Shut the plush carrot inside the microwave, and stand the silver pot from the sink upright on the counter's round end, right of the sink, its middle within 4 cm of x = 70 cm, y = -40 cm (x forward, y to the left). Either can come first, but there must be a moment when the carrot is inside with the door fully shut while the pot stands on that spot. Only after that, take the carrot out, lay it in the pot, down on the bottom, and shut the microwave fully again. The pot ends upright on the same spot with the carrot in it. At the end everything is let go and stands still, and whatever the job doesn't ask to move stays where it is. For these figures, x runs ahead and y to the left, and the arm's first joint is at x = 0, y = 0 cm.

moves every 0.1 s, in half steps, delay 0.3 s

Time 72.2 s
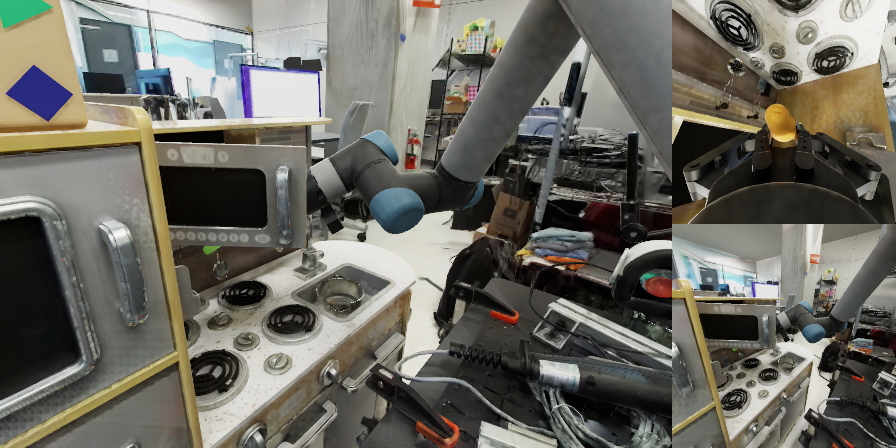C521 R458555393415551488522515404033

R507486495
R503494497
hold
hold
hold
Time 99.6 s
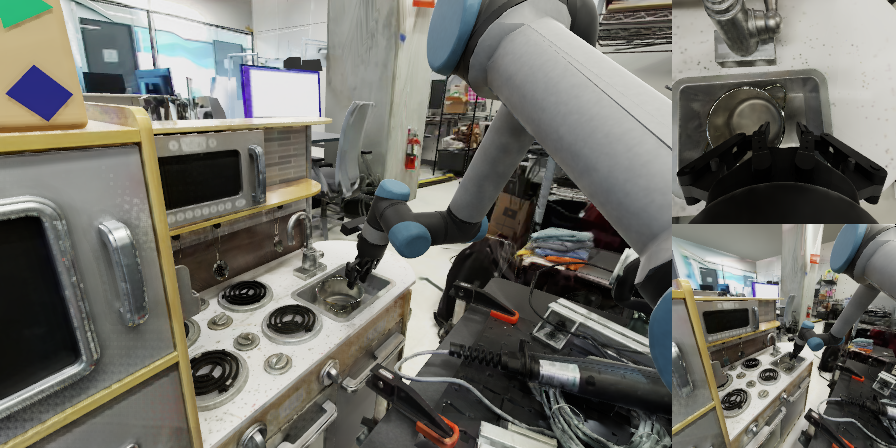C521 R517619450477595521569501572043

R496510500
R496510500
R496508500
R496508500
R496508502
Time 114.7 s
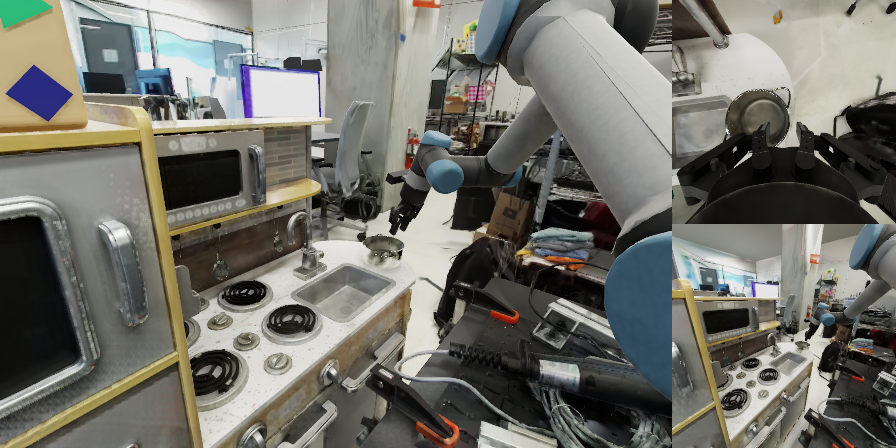C521 R548592487479595524574500567043

R249316321522490517500
R306356354517492515500
R356392385514494512500
R320358324517490519500
R362390358513492514500
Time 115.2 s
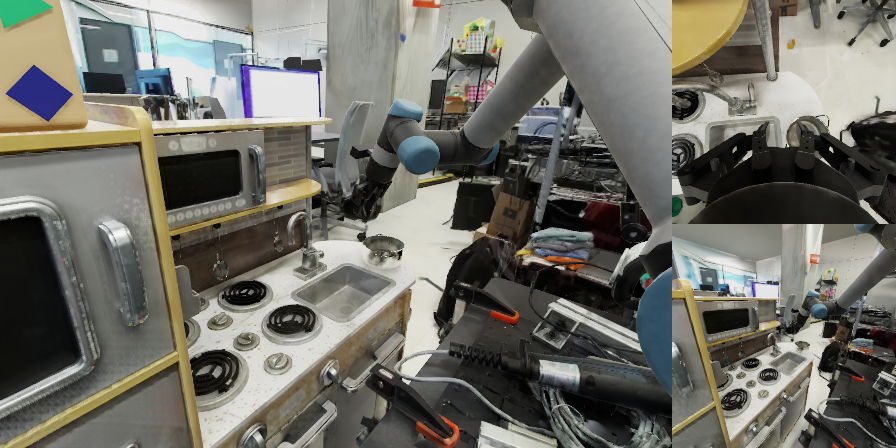C521 R513567468472590533571496571043

R316346280518488523500
R357378321514490518500
R344358268515488524500
R387394320510492519500
R391392303511490521500
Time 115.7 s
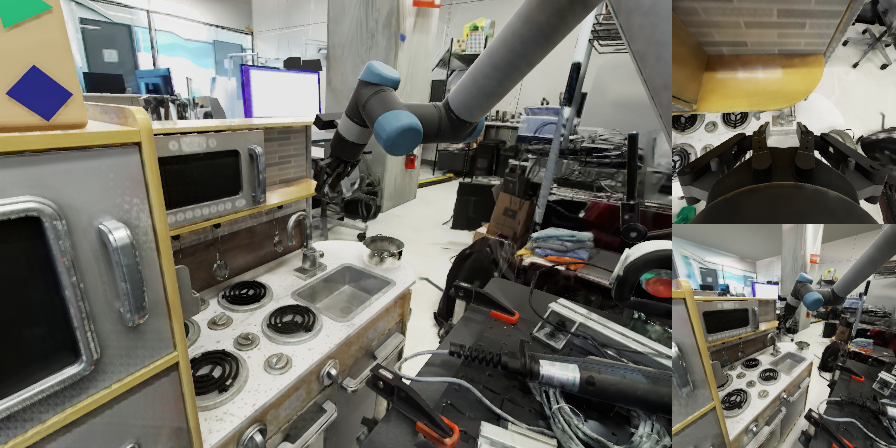C521 R489548444463585538568497574043

R415410330508492518500
R439434371505494513500
R462458416504496509500
R480478452
R490490476
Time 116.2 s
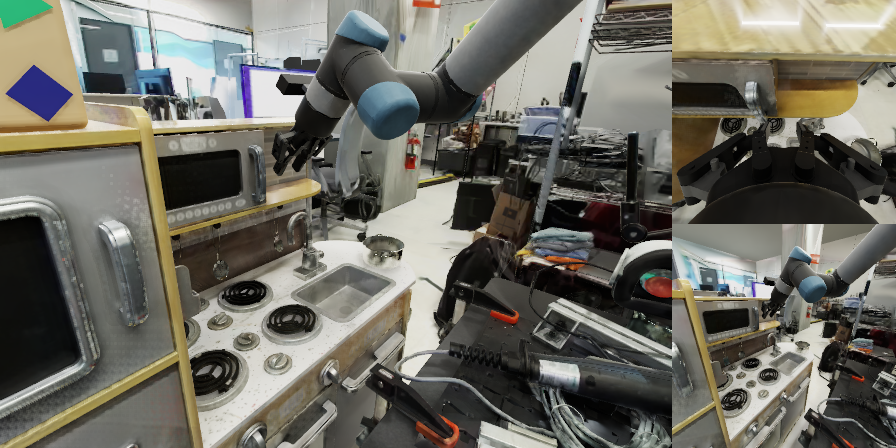C521 R473533419453579540564499576043

R495496487
R497498493
hold
hold
hold
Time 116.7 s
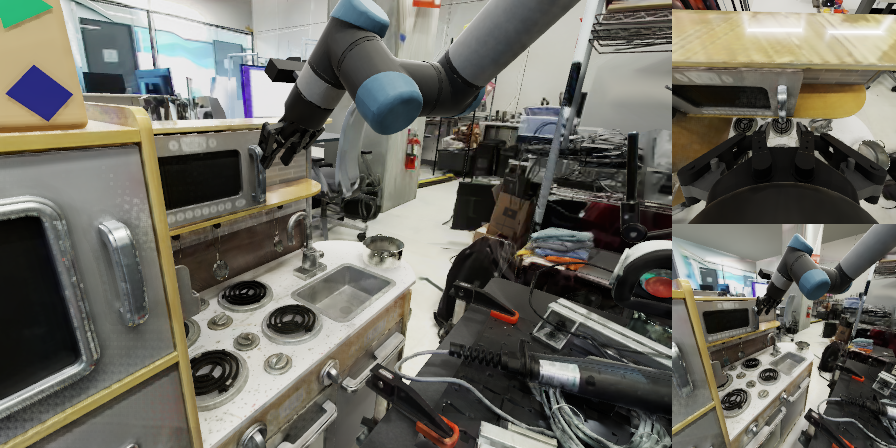C521 R470529411450577541563500577043

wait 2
R481510521503500503500
R442528553509500511500
R424540567513500514500
R432538559510500513500
R451530543507500510500
R469520524502500506500
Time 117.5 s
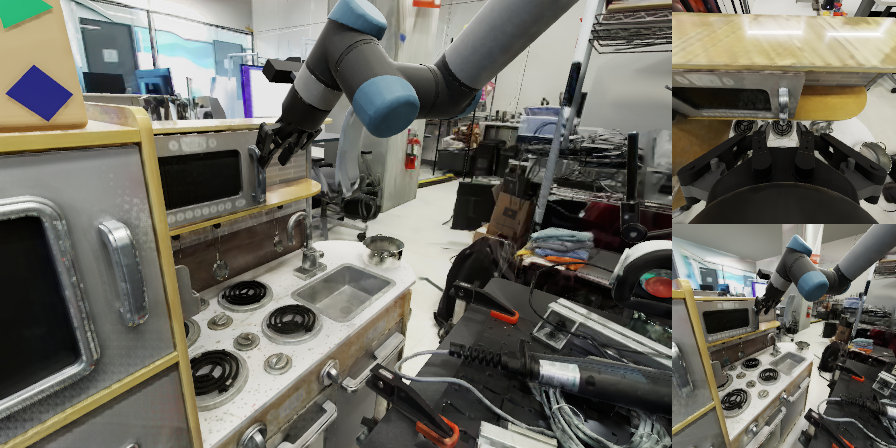C521 R468529412449575542563500577043

R484514513
R490510507
R495508504
R497506503
R498504501
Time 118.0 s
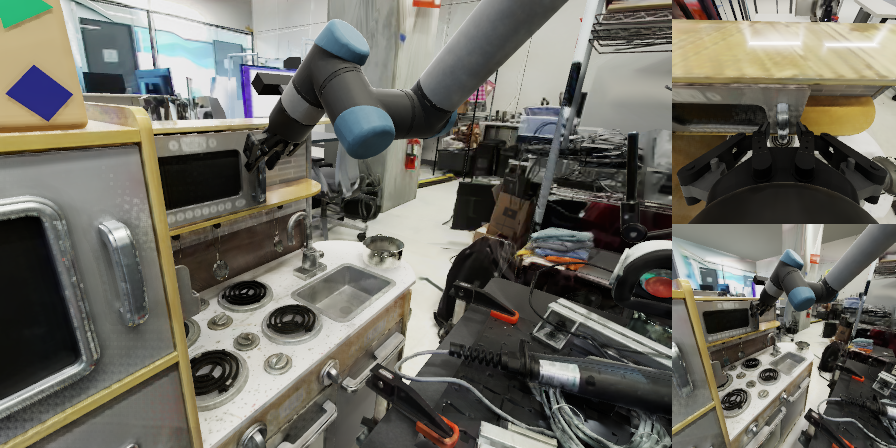C521 R461533418446571545564500577043

hold
hold
hold
hold
R502498499500500500460
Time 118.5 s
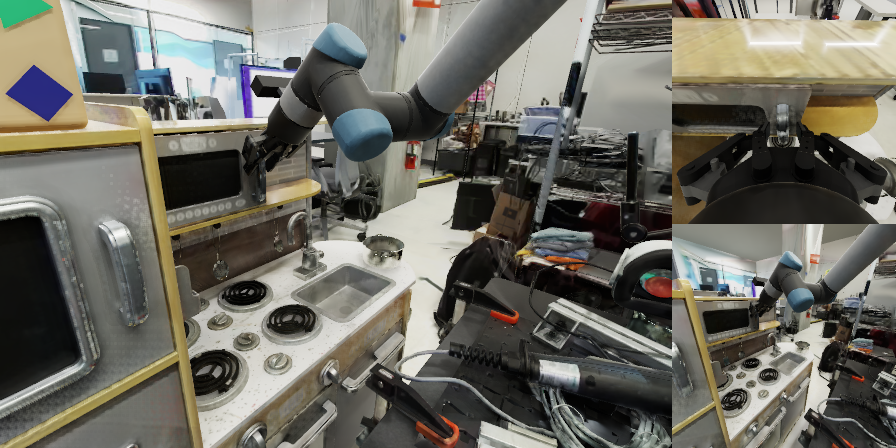C521 R460534419445571545564500577043

R502498499500500500460
R502498499500500500460
hold
R502498499502500499469
R502498499502500499483
R502498499502500499483
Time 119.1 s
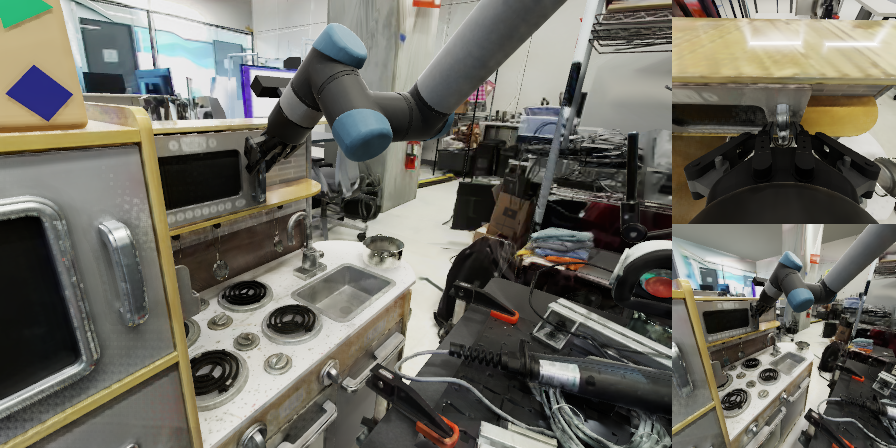C521 R460534419445571545563500577017

R500498500500500500483
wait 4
R505500496
R510500492500504500490
R518500481500508500490
R524500475500512500490
R524498475500512500490
R527498471500512500490
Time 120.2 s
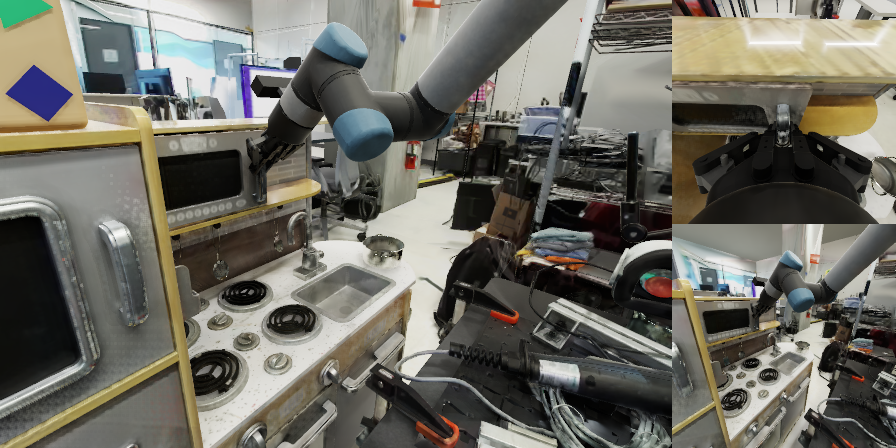C521 R460534418446571545564500577017

R528498469501514502490
R527500467501514502490
R528498464503514501490
R528498462502516499490
R528498462500514500490
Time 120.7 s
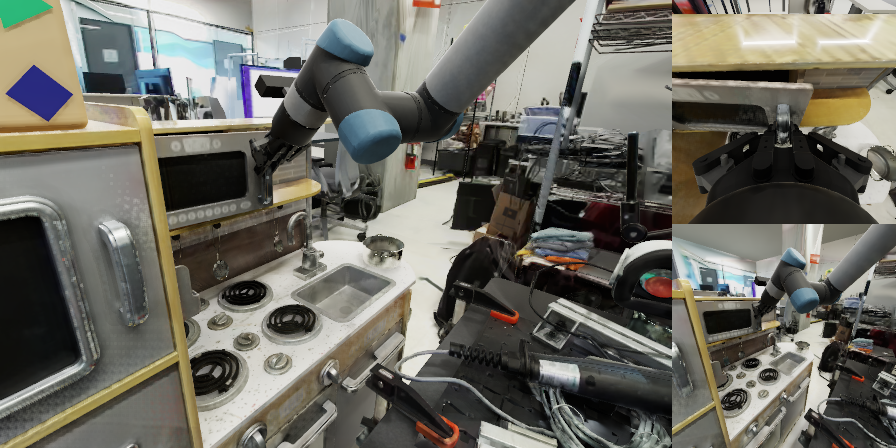C521 R464534414449571548568500573017

R528500462500516500490
R527500461500516500490
R525500461501514502490
R524500459501514502490
R523500458500514500490
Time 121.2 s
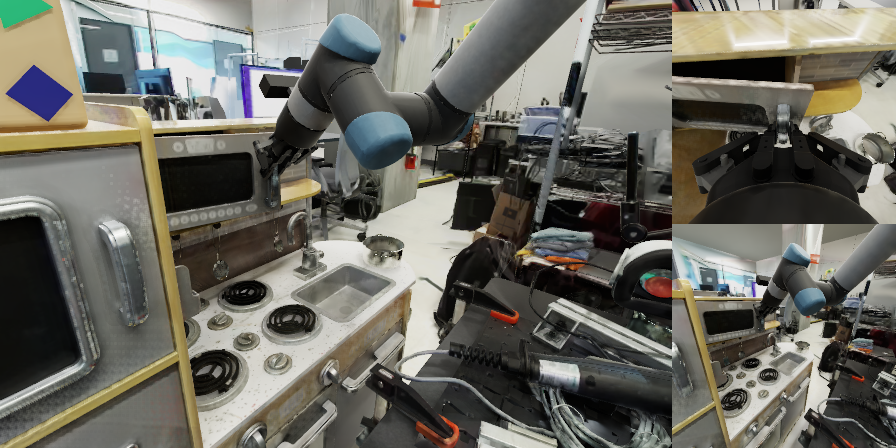C521 R469534408453571552574500567017

R524500459500514500490
R523500458500516500490
R521500457500516500490
R521500457500516500490
R521500457500516500490
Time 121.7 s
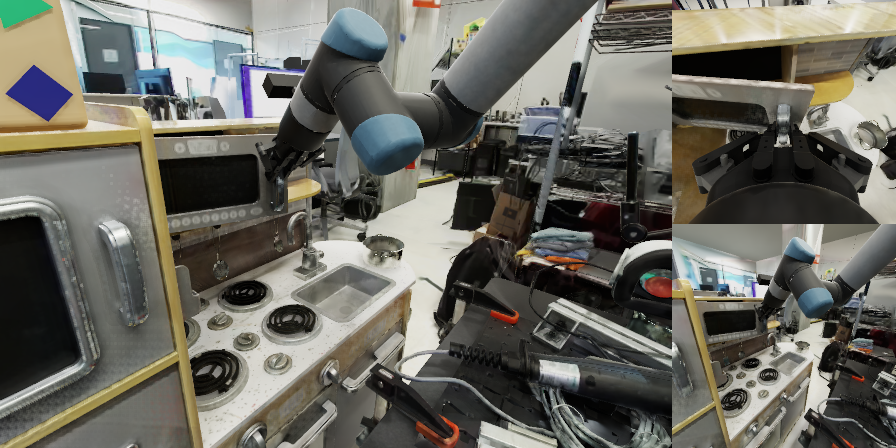C521 R472534403456571555578500562017

R518500455500516500490
R518500455500514500490
R516500456500514500490
R516500454503514501490
R516500454503514501490
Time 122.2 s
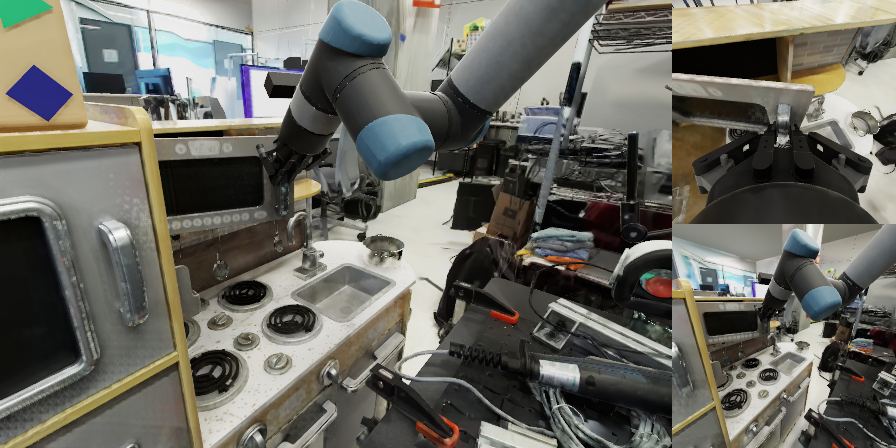C521 R475534396462571559584500555017

R515500453503514501490
R512500451500516500490
R513500453500514500490
R510500452500516500490
R510500452500514500490
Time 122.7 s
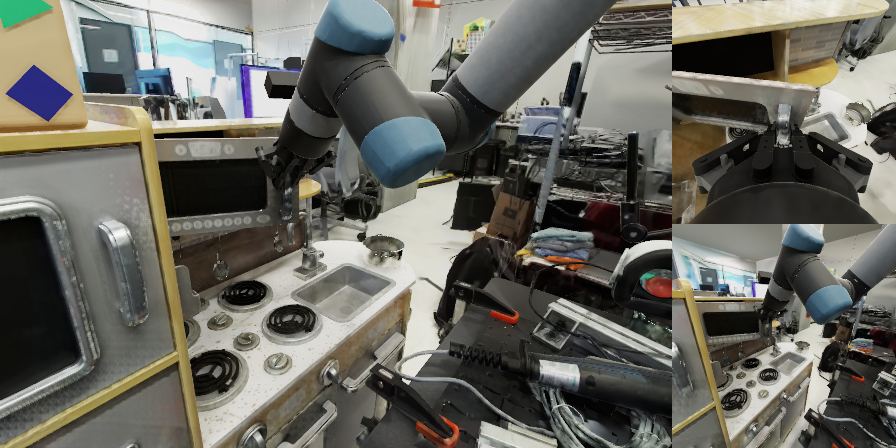C521 R477534390465571562587500549018

R508500453500514500490
R508500451500514500490
R507500449500514500490
R506500452500514500490
R506500452500514500490
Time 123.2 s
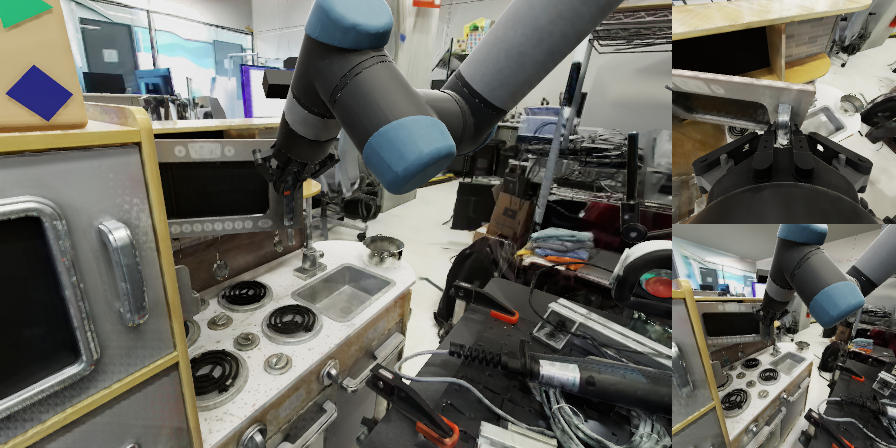C521 R479534383471571564591500542018

R504500453500514500490
R503500455500512500490
R501500461500510500490
R500500465500510500490
R499500468500508500490
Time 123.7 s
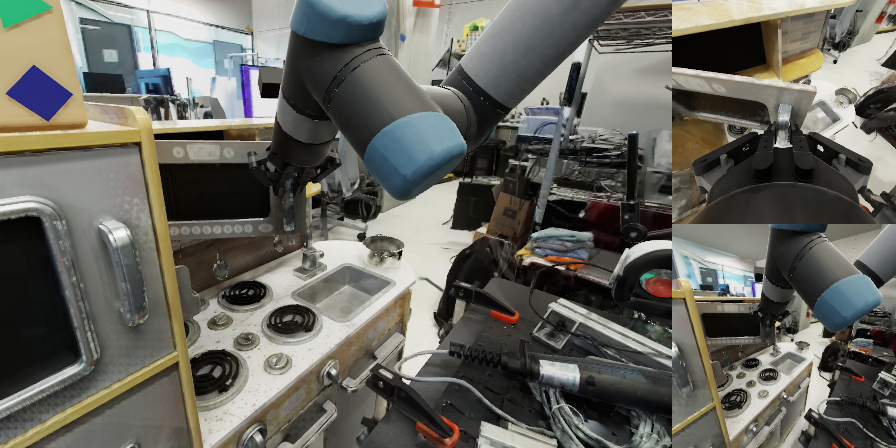C521 R480534376476571566594500534018

R500500470500508500490
R499500472500508500490
R500500474500506500490
R498500475
R498500479500504500490
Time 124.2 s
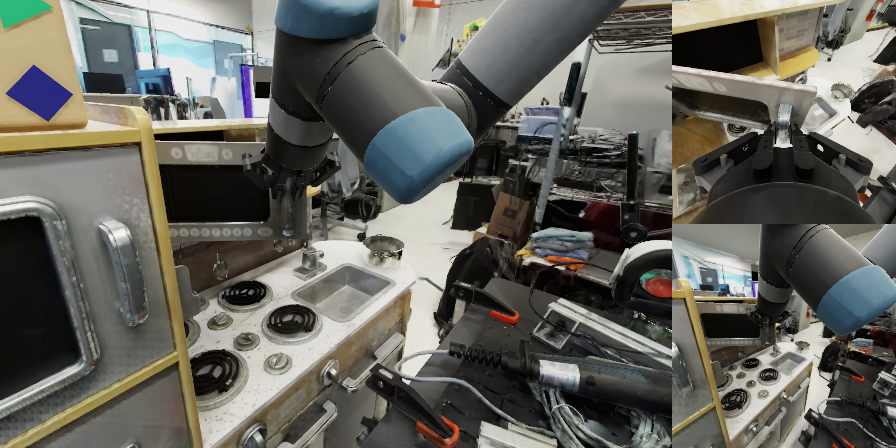C521 R480534372479571568595500530018

R499500481
R499500481500504500490
R497500484
R497500484500504500490
R498500486
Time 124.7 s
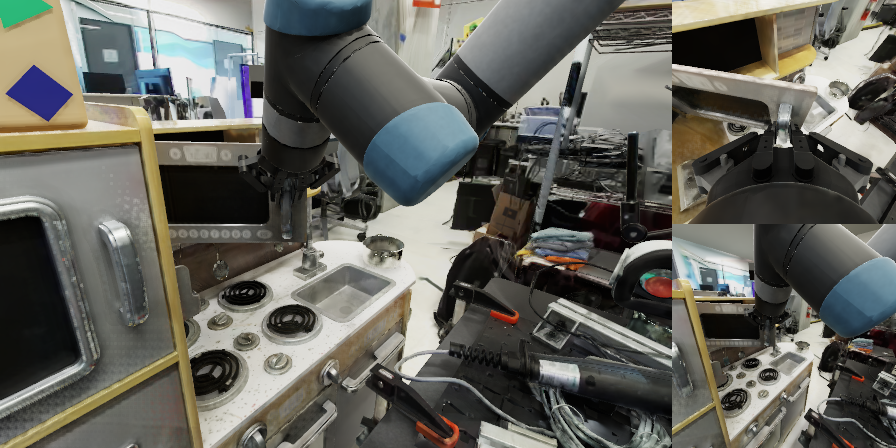C521 R480534369481571568596499527018

R496500486
R497500488500502500490
R497500488
R498500490500502500490
R498500490
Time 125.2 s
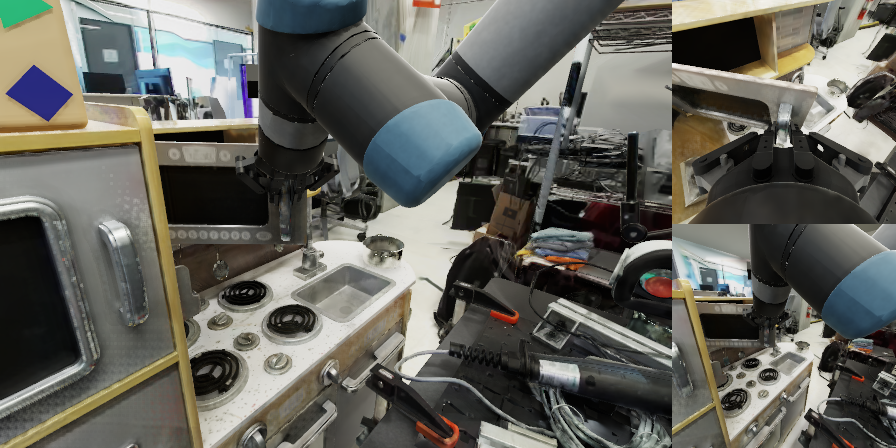C521 R480534367483571568597499525018

R498500490500504500490
R498500490
R498500490
R498500490
R498500490
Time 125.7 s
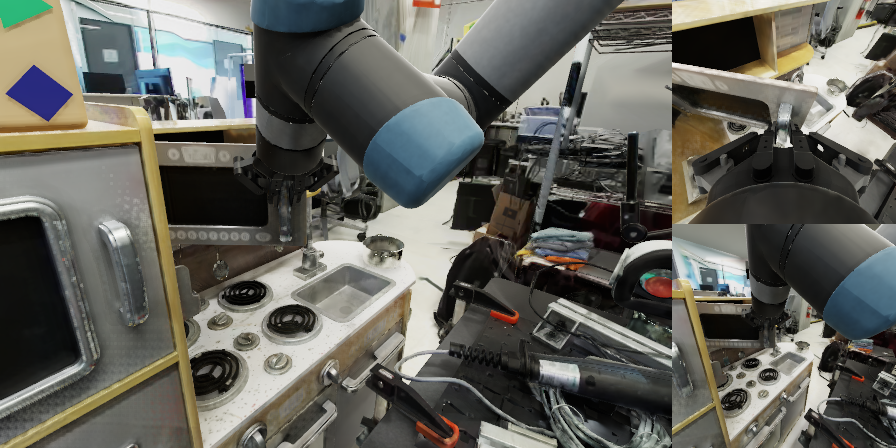C521 R480534366484571569597500524018

R497500493
R498500494
R498500494
R498500496
hold
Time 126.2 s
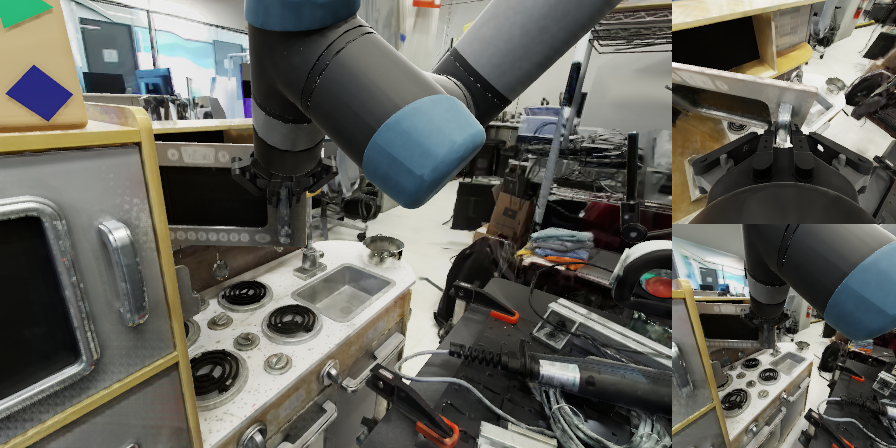C521 R480534364484571569597500523018

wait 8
R498500496500502500539
R498500496500502500539
R498500496500502500539
R497500499500500500539
R497500499500500500535
R498500501501500502519
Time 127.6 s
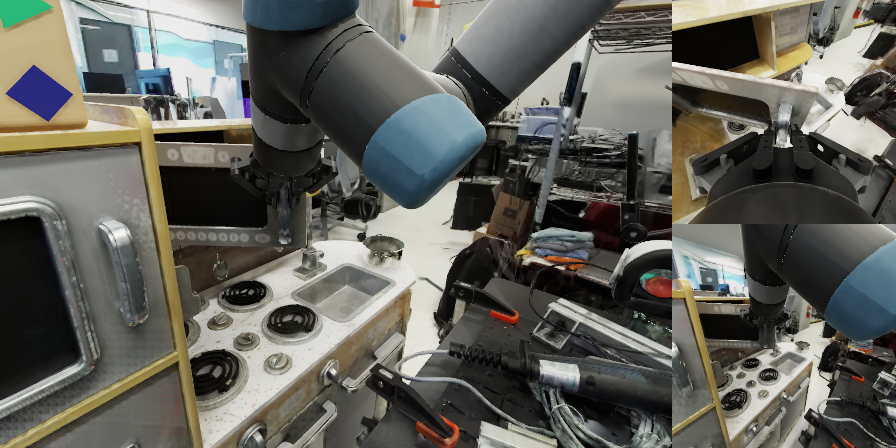C521 R480534364485571569598499522021

hold
hold
hold
hold
hold
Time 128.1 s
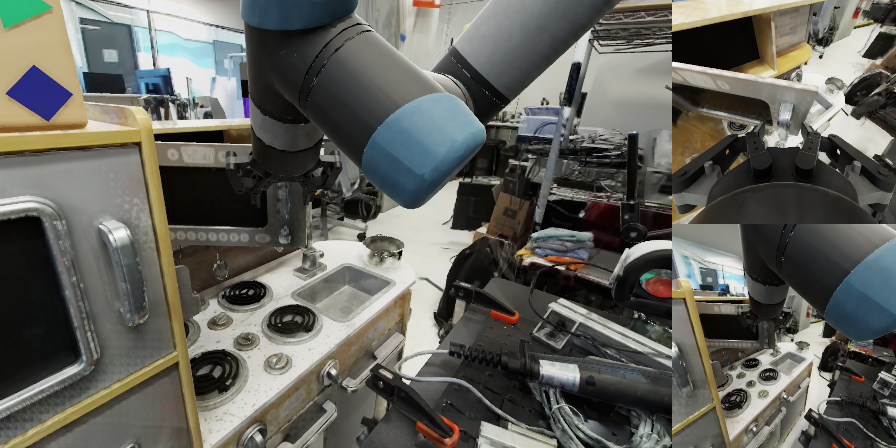C521 R480533364485571569598500522058

R502504499
R502504499
R502504499
R503502488496500502500
R506502478493502503500
R506500467490502507500
R507496460489502509500
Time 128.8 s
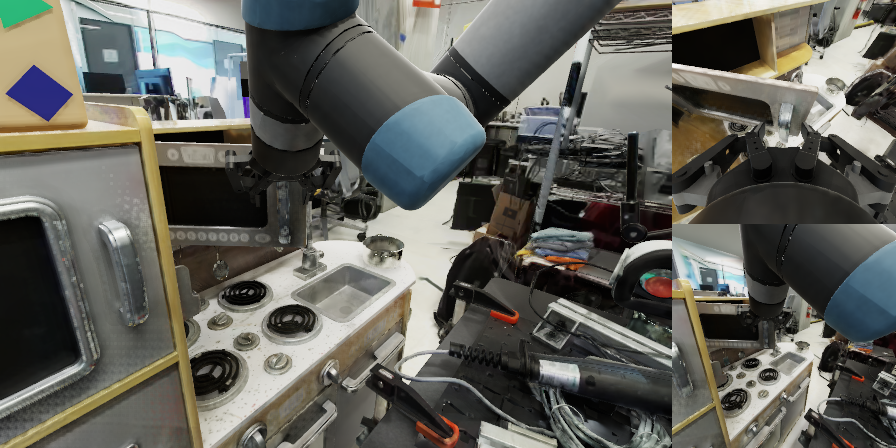C521 R480533364484570569598500522058

R507494456489504509500
R508492453489504509500
R508492451488504512500
R509492450488504512500
R514492455483504516500
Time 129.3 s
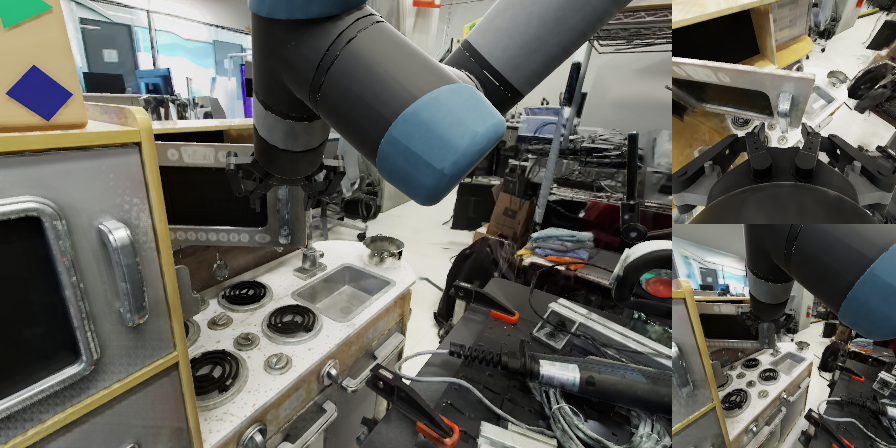C521 R481534359483574565598505520058

R520492459478506520500
R528494473471508525500
R533496486467510529500
R537496500465510530500
R539498510465510530500
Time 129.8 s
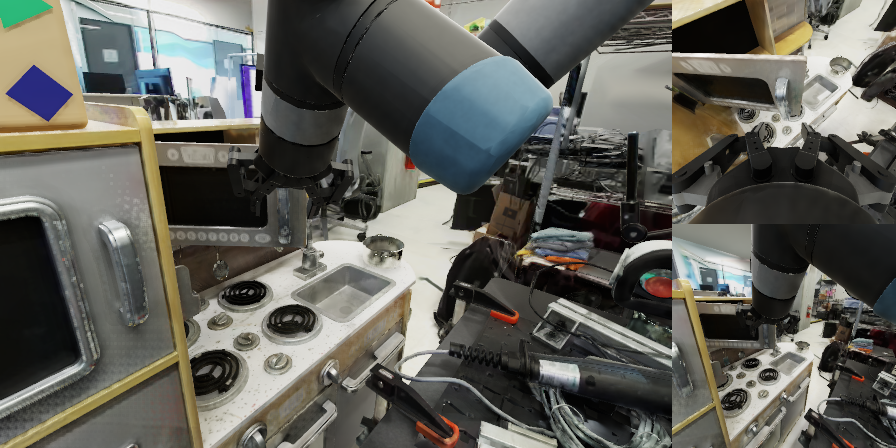C521 R483534352479578559598514517058

R539498516465510530500
R538498519467510529500
R539498520467510529500
R537498521467510529500
R538498523467510529500
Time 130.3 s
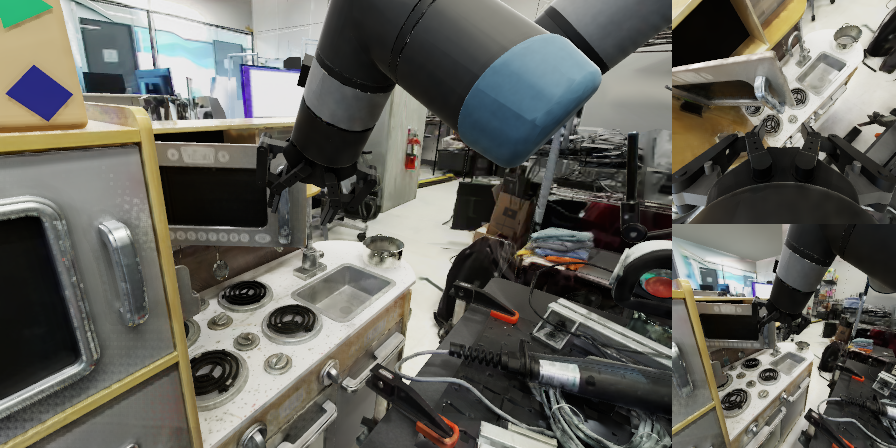C521 R488535353470583547595529509058

R538498523467510529500
R538498523467510529500
R538496523467510529500
R529496518474508522500
R527496517476508521500
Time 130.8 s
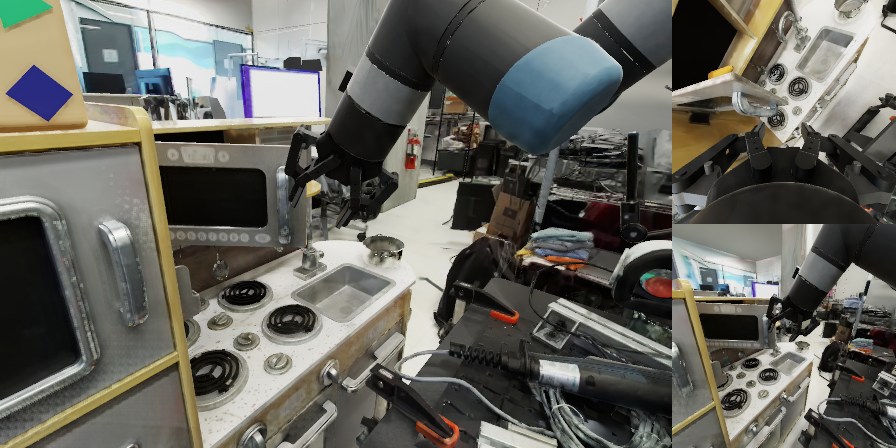C521 R493535356460585533590544498058

R526496515478506520500
R523496514479506517500
R523496514479506517500
R523496514481506517500
R523496512483506516500
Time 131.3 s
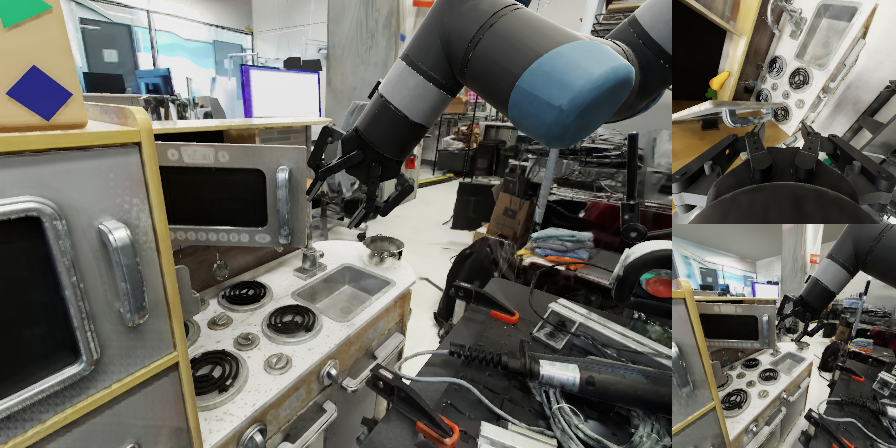C521 R498536359451584523584553486058

R521496513485504515500
R518496512487504514500
R517496510488504512500
R515496509488504512500
R514496507489504509500
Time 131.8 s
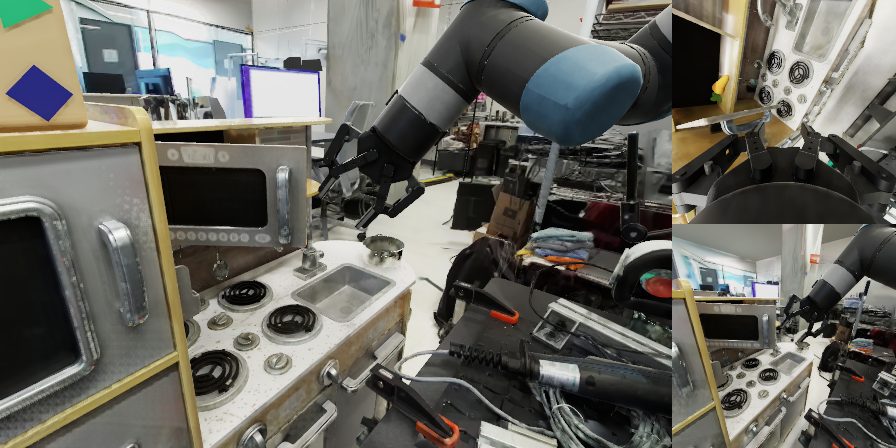C521 R502536361444581515578559478058

R512496508489504509500
R511496506490502508500
R509496507492502508500
R509496505494502507500
R509496505494502507500
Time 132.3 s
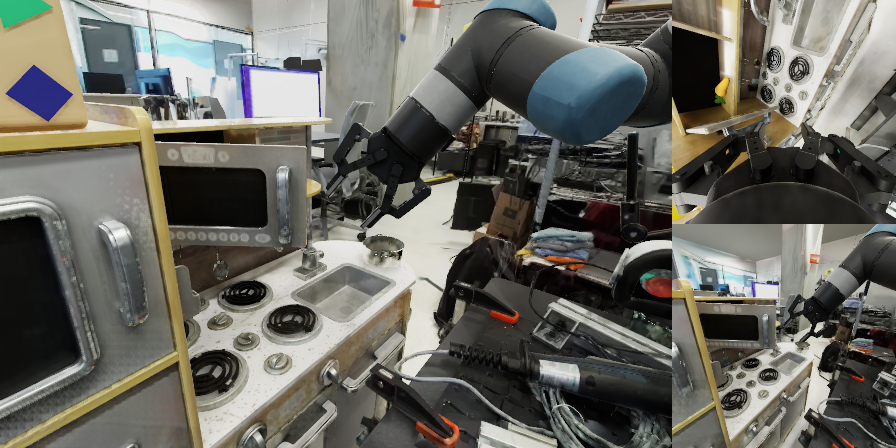C521 R503536362440579512574561472058

R509498505496502506500
R509498505496502506500
R508498503495502504500
R508496503495500504500
R506496504495500504500
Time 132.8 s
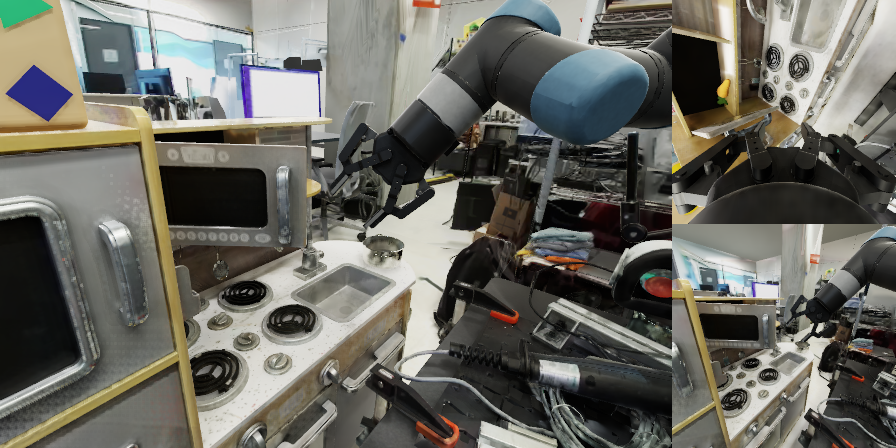C521 R505536363437577509572562469058

R506496504495500504500
R507496506496502506500
R507496506496502506500
R507496506494502507500
R506496504495502504500
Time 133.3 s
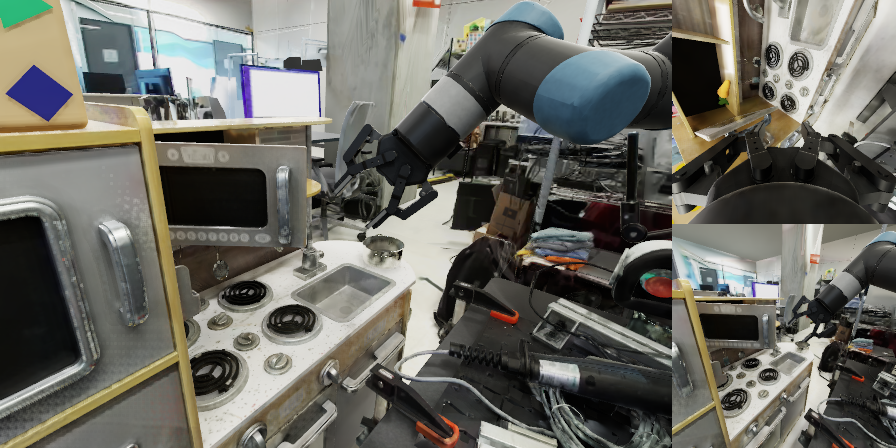C521 R506536363436576507570563467058

R505498502
R503498501
hold
hold
hold
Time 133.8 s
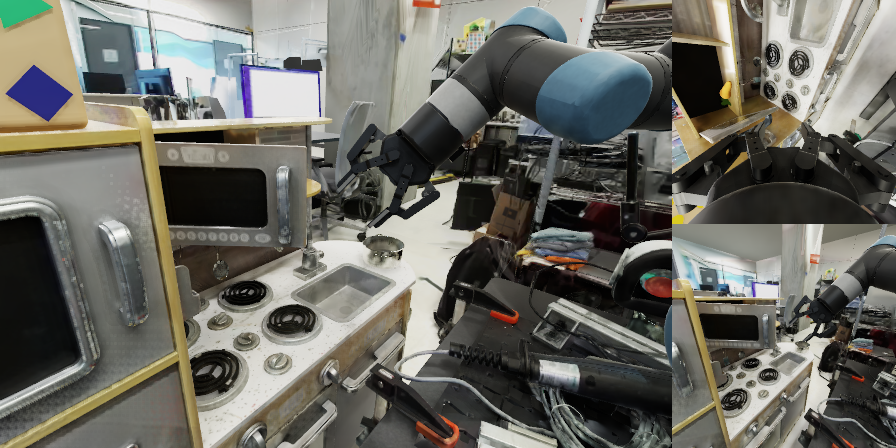C521 R506536364434575506568564464058

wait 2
R498496505
R489494515497504503500
R476488530493508505500
R459484548486514508500
R441480566481520512500
R422478583474524515500
R404478597468528518500
R386482606463532520500
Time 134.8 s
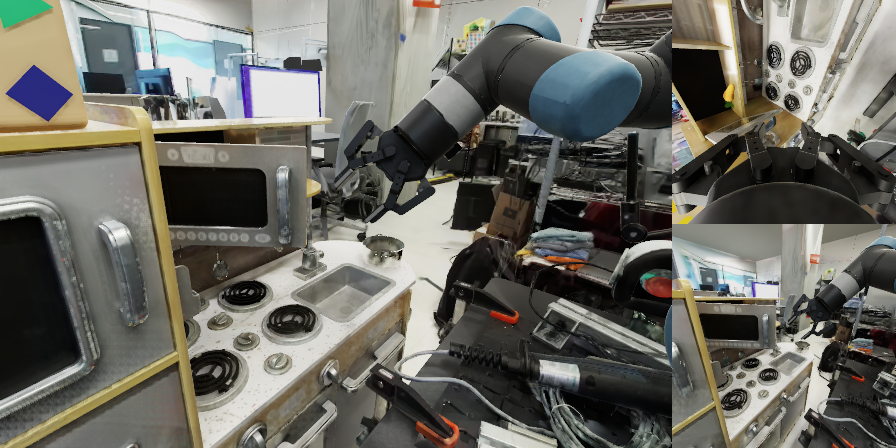C521 R504535367432573506566564460058

R373488610457534522500
R360498611453536522500
R350508609449534524500
R344520603447534524500
R340532594445532523500
